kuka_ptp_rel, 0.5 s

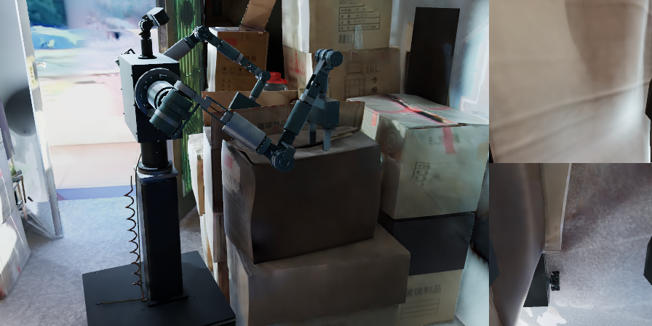R joints -39 70 93 -99 18 150 -2, 474 -425 1018, 1 -2 -100, 0 -100 2, 80. L joints -34 92 80 -71 -2 -87 -84, 419 215 904, -56 -6 -83, -81 27 53, 80. Camera -295 -1652 1468, 35 87 -34, 93 -38 0

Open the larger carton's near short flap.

L: PTP_REL {A1 -13.32, A2 -3.67, A3 -2.80, A4 -12.49, A5 1.65, A6 -1.25, A7 -2.46}
